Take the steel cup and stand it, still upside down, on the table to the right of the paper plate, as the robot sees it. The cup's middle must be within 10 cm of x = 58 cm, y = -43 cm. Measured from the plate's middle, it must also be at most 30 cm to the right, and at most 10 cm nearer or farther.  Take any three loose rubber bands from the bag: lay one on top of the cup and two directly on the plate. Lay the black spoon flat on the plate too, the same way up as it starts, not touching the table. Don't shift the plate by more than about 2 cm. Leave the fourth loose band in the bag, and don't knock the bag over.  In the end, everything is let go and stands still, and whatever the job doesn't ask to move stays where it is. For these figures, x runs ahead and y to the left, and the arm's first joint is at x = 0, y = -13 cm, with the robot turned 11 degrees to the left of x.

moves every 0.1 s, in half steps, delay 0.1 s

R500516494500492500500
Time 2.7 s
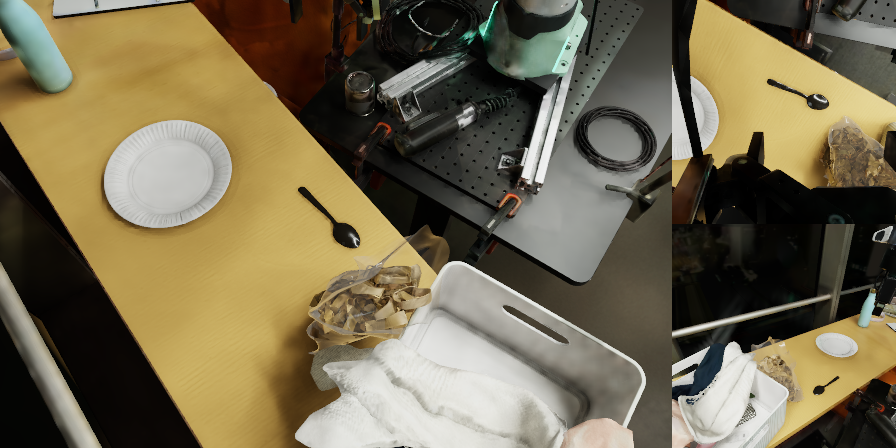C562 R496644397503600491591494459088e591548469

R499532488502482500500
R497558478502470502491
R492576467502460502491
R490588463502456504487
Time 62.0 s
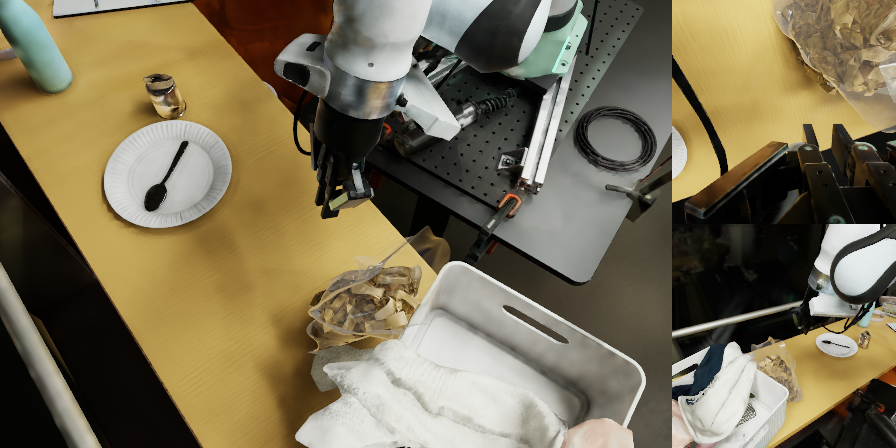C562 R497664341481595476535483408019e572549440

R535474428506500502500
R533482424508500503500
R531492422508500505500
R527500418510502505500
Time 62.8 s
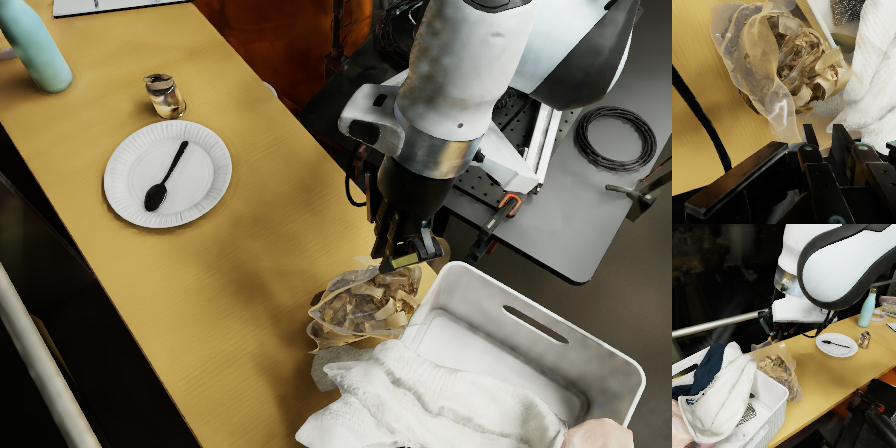C562 R513663321482595476539485409019e576551431

R491530451504504502500
R483530461502506504500
R478528466502504504500
R478530470
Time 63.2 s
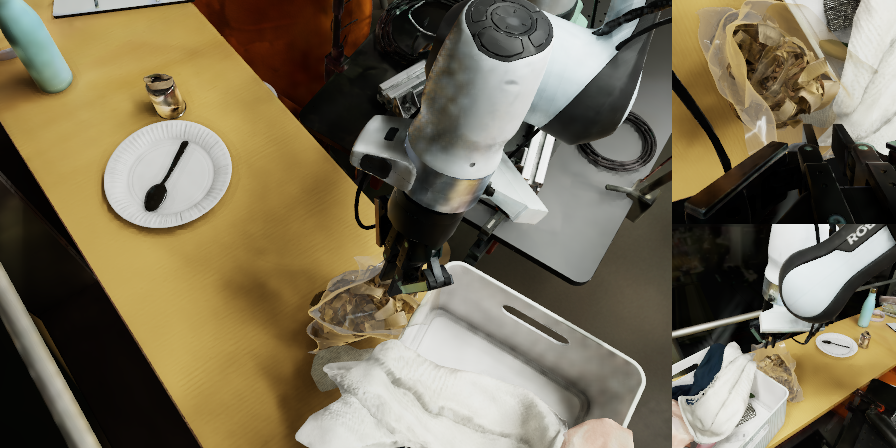C562 R515667318482596478538486409019e577553424

R480530471
R480524471
R478524472
R476524474
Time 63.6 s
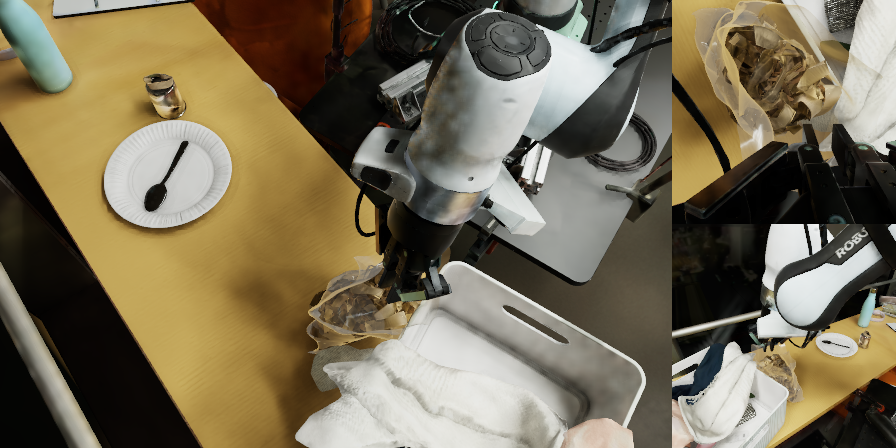C562 R515670317481596479537487408019e578554422

R474524476
R473522478
R475518478
R477514478
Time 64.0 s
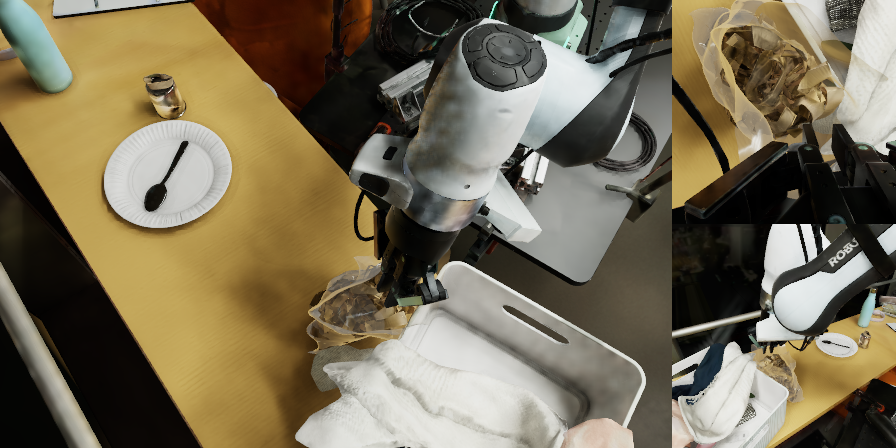C562 R514672317481596479536487408019e578555420

R479510479
R479508479
R481508481
R487508485
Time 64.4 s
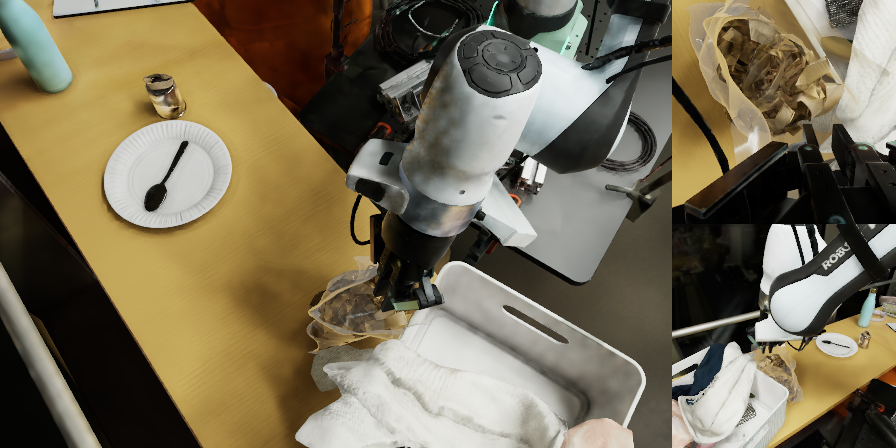C562 R512673315481596478537487408019e578556418

R493504491
R498502496
hold
R502496502
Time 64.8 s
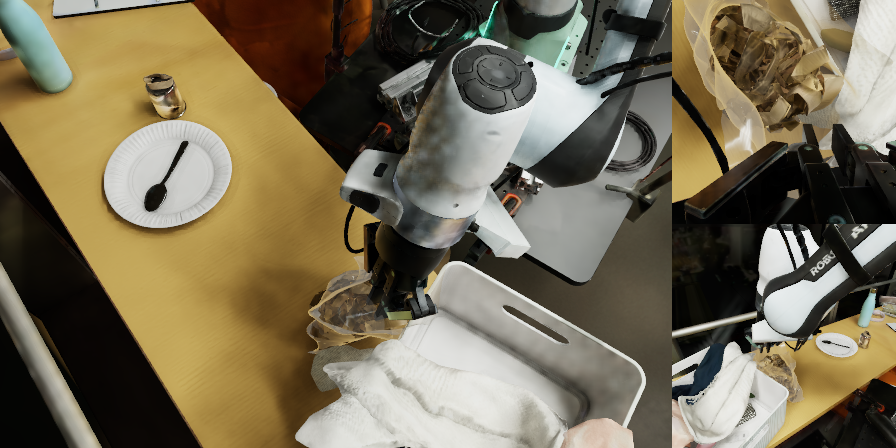C562 R511674313480596479537488408019e577557416

R502496504
R504496504
R504496504
R504496504
R504496504
R504496504
R504496504
R504496504
R504498504
R504500506
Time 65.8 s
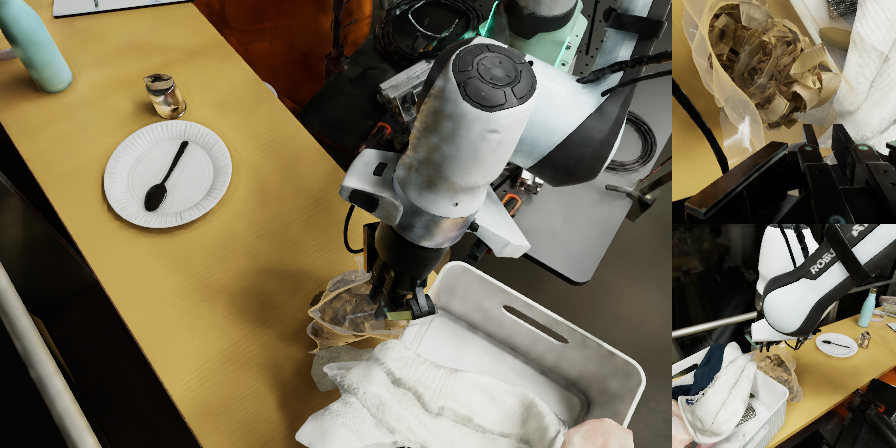C562 R511673313480595478537487408019e577557416

R504502506
R504502506
R502502504
hold
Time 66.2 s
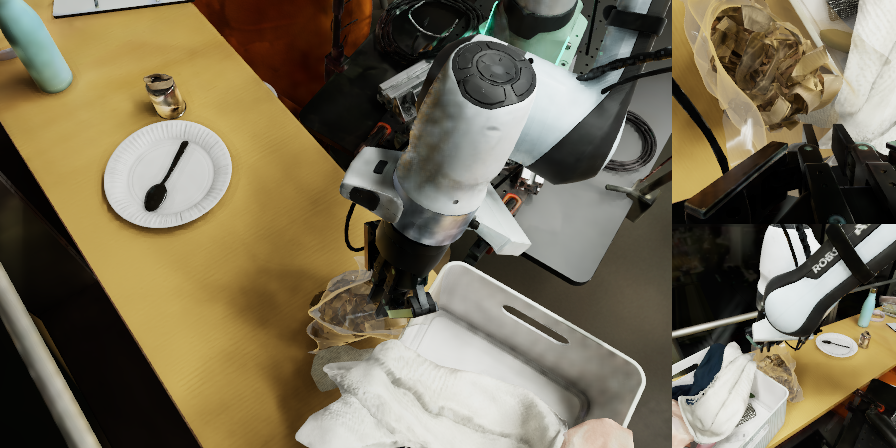C562 R511674314480596479537487408019e577556416

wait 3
R500508500500502500500
R500516500
R500524500
R498530498
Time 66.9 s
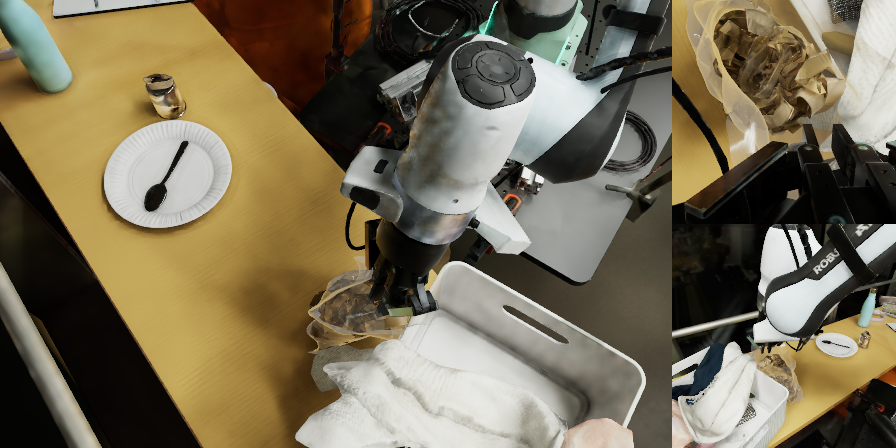C562 R512675315480596479537487408019e577556416

R496536496
R494540494
R491540491
R489538491
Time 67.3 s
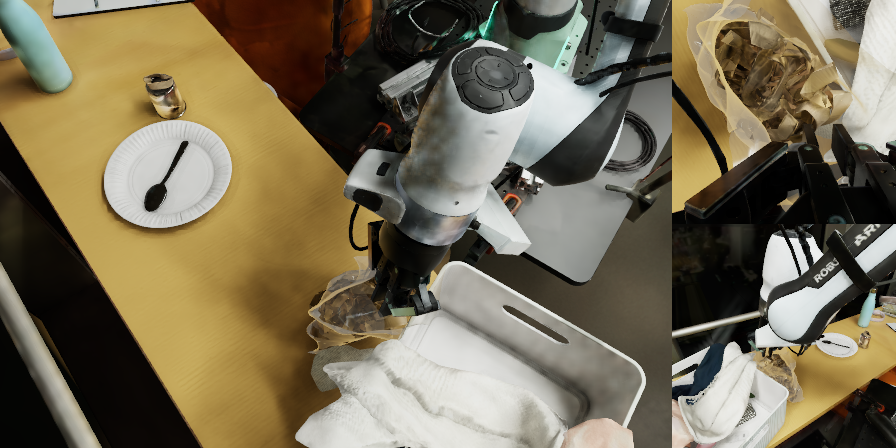C562 R513678316481596479537487408019e577557415

R489528489
R489520489
R489514489
R491512489
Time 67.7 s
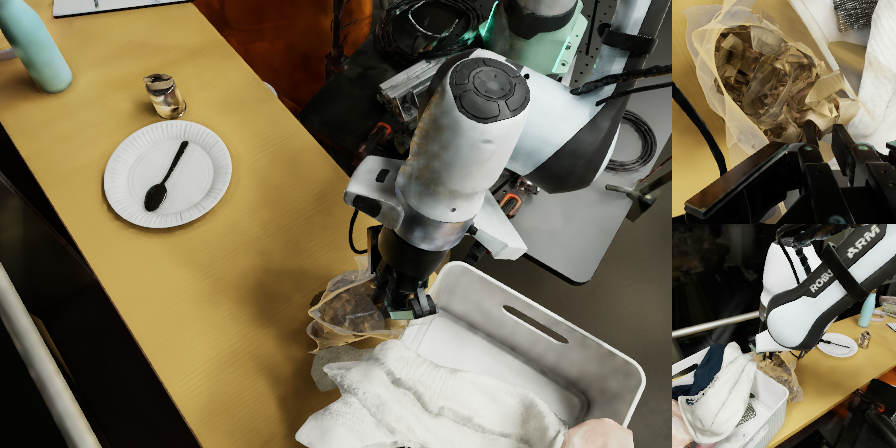C562 R513680316481596479537487408019e577558414

R491512489
R491512489
R493508491500502502482
R493504491500502502482
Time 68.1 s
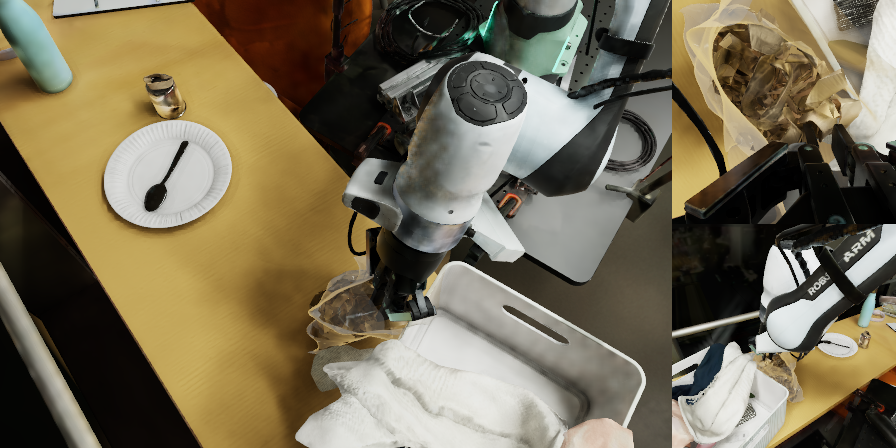C562 R512681315480596478536487408016e577558413

R496502496500502500485
R498504500502502500492
R500504502502502498493
R500504502502502498494
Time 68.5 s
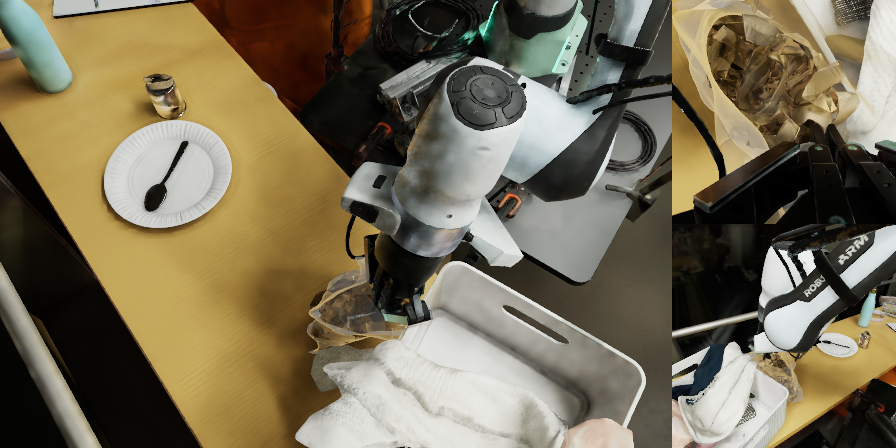C562 R511681314480595478536486408006e577559412

R500504504502502498494
R502502504
R502502504
R502502504
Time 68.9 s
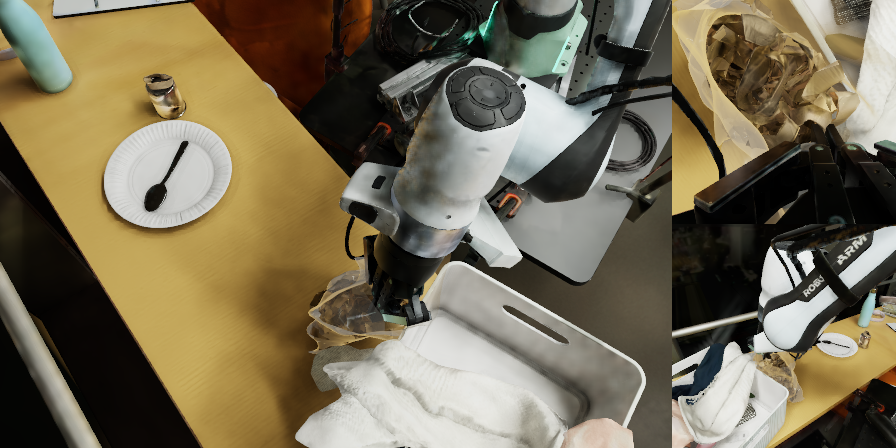C562 R511681314480596478536487408006e577559412

R502502504
R502492504
R504482504
R504474504
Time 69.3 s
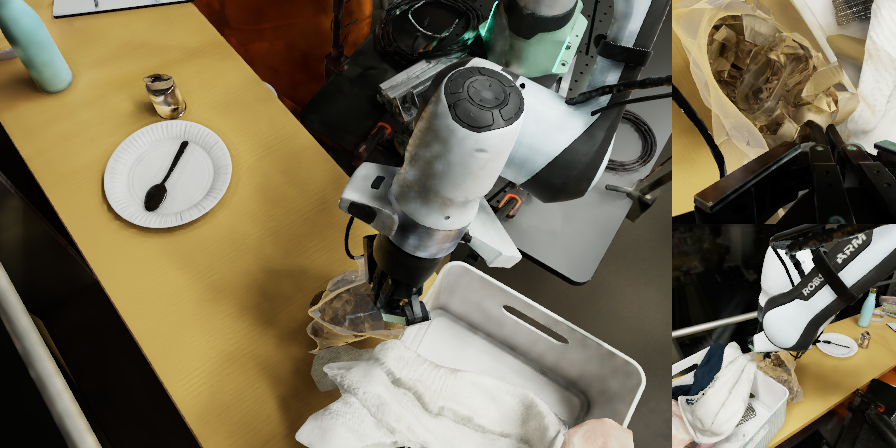C562 R511681314480596479536487407006e577559412

R504468504
R504464504
R504460504
R504462504
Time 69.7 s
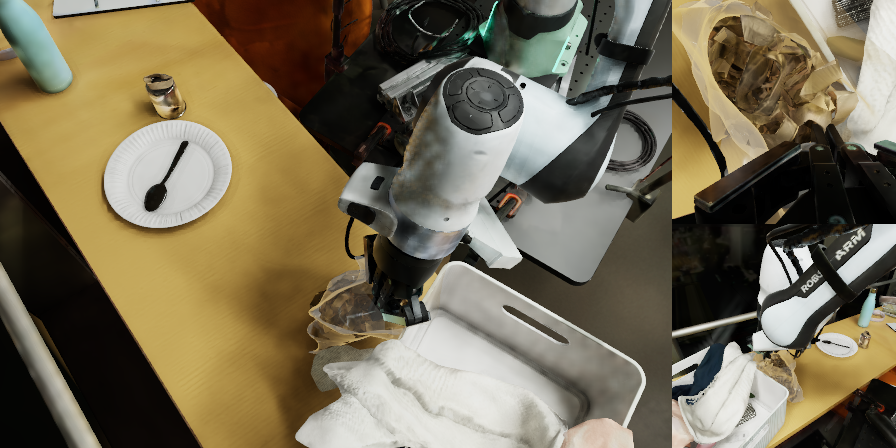C562 R511681314481596480535488407006e577559412

R506464506
R506468506
R506470506
R506472506
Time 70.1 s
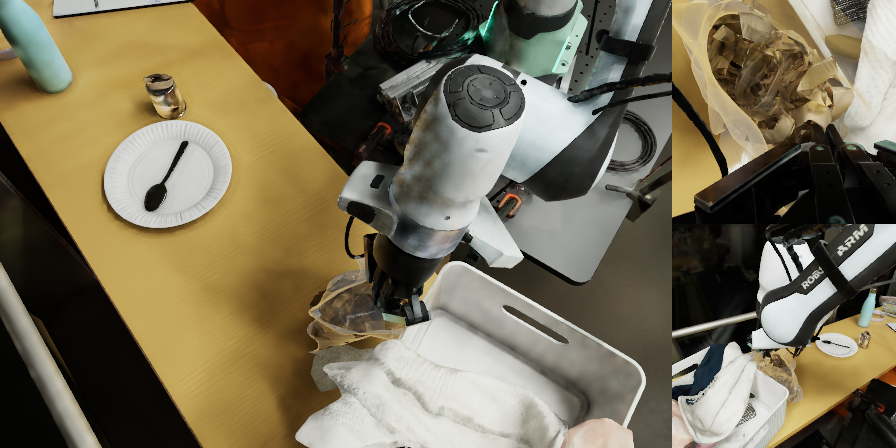C562 R511680314481596480535487407006e577559413

R506472506
R506474506
R508482507
R505492508
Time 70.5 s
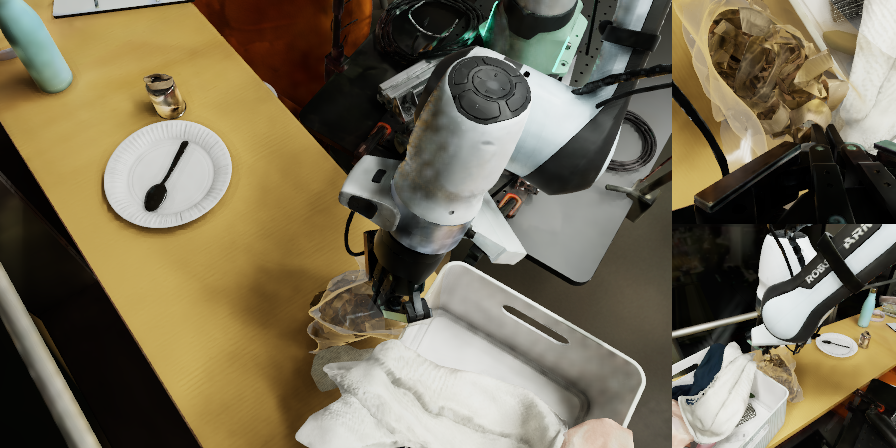C562 R511676314480596479535487407006e577558414

R505502508
R502506504
R500506500
R498502496
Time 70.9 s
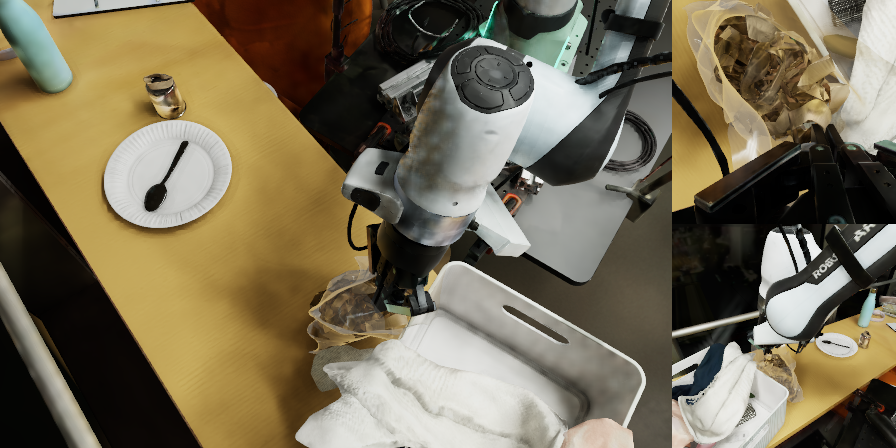C562 R512676315481596479535487407006e577557416

R496502496
R496500496
R496500496
R496500496
R496500496
R496500496
R496500496
R496502496
R496502496
R496502498
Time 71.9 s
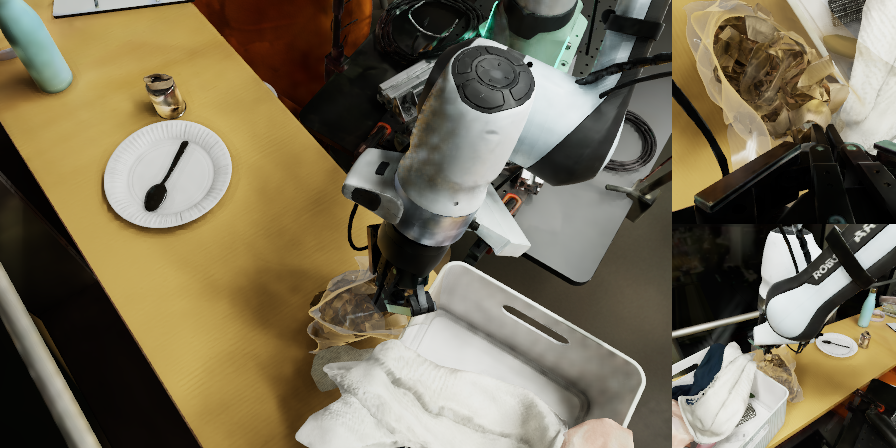C562 R512676315481596479535487407005e577557416

R498502498
R498502498
R504476502
R512448505
R519406513
R530372526
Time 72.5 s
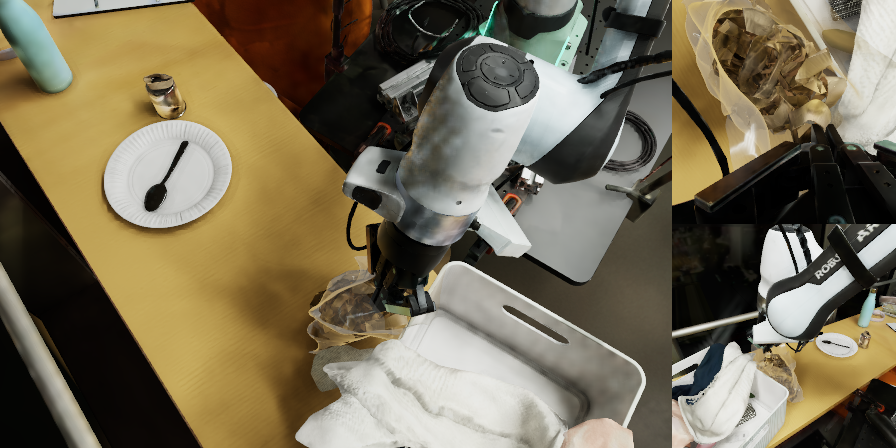C562 R512672314478595479536487407005e577555419

R509396549500494496495
R481436569500486494495
R465478582502482494495
R454514585504478494495
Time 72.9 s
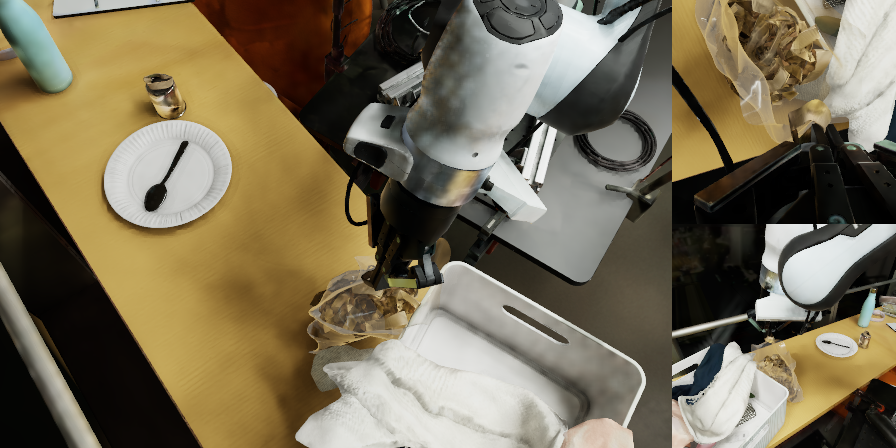C562 R510659318478595477538486408005e576552427

R453530579504478494495
R453534567500478494495
R450536561498478494495
R446536559498476496495
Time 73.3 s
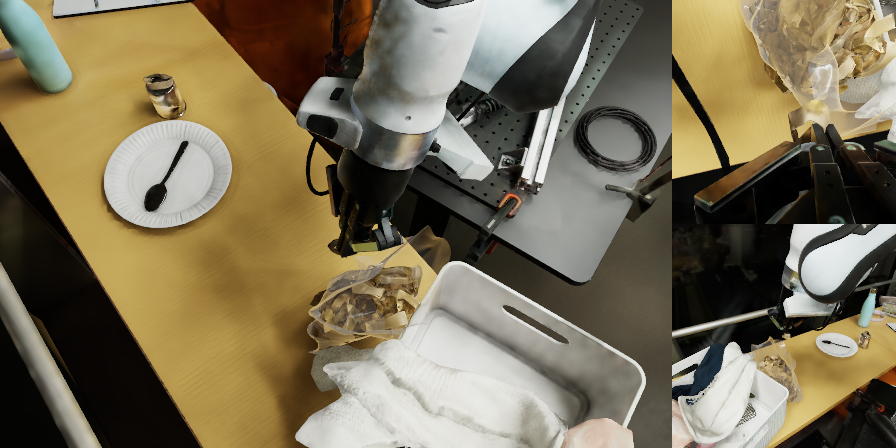C562 R500663329481596478545488412005e574551430

R444538556498476498495
R440540554498478498495
R438542552498478498495
R439542550498478500495
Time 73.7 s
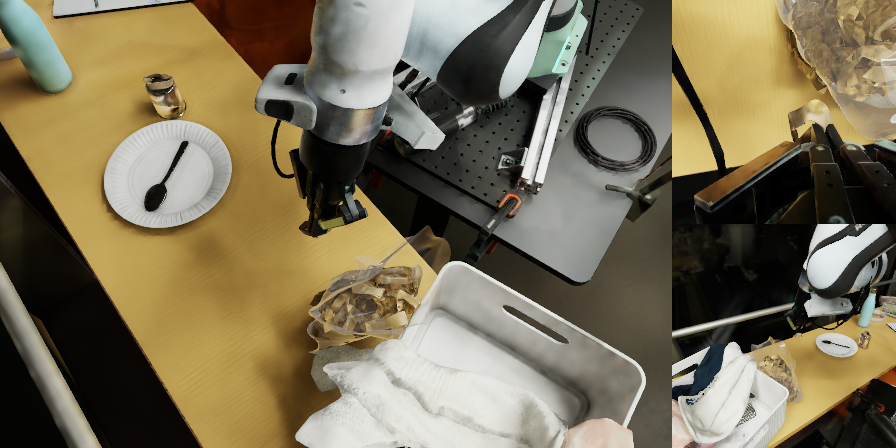C562 R490669340485596476554487417005e571552429

R437542550498478500495
R437542548498478500495
R439542544498478500495
R435540540498476500495
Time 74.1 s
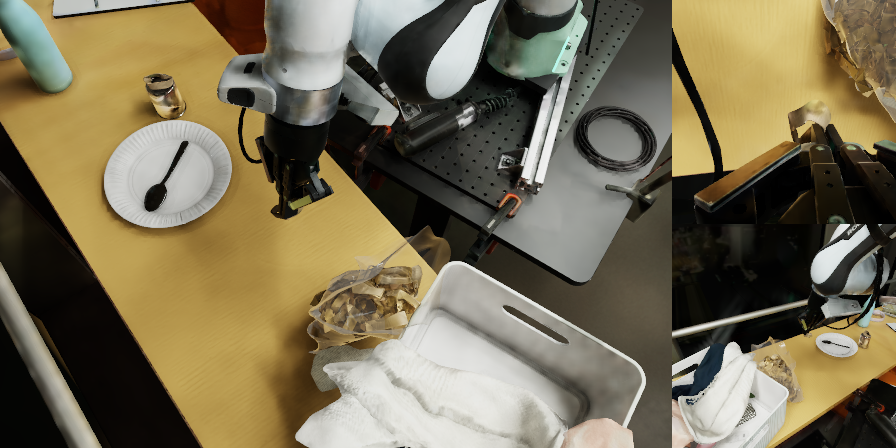C562 R480675350487596474561487422005e568554426

R433540538498476500495
R434540536498476500495
R436540536498476498495
R437540536498476496495
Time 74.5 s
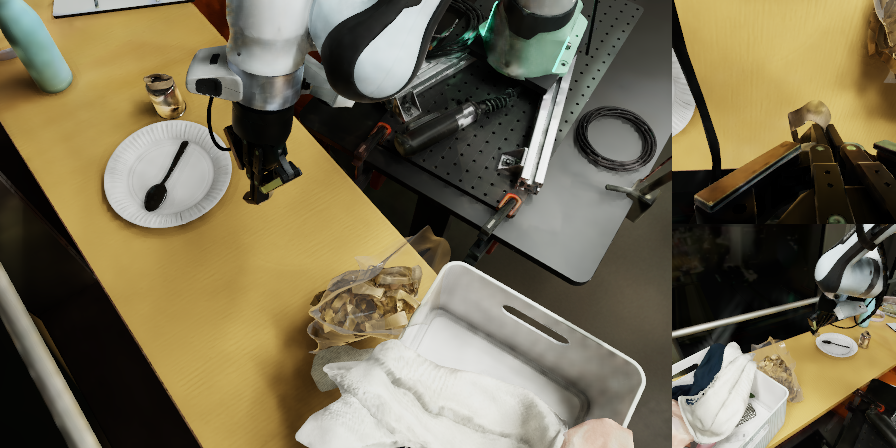C562 R469681358488596474568489428005e563556423

R438538534498476496495
R436538534496476496495
R436540534496476496495
R436540532496476496495
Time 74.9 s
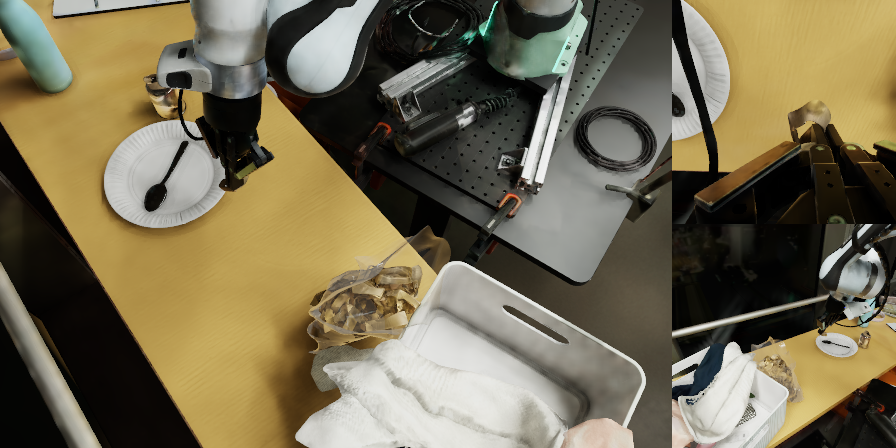C562 R459687367490596474575490434005e556560420

R436540532496476496495
R434540530494476496495
R434538528494476496495
R432538528492476495495
